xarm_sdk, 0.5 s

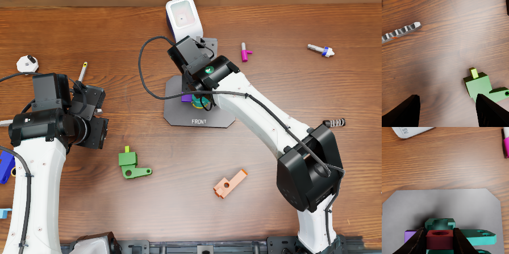R 441 5 121, 50 -4 -87, -8 -100 0, 23. L 287 268 166, 29 -7 -95, -25 -97 0, 50. Camera 49 44 896, 31 -1 -95, -2 -100 0
right.set_servo_cartesian([441.4, 4.8, 120.8, -179.9, -29.8, -4.4])
right.set_gripper_position(202)
left.set_servo_cartesian([286.7, 268.4, 165.8, -179.9, -17.6, -14.3])
left.set_gripper_position(432)

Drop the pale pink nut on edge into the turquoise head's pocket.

right.set_servo_cartesian([440.2, 5.3, 116.3, -179.9, -30.1, -4.7])
right.set_gripper_position(0)
left.set_gripper_position(435)
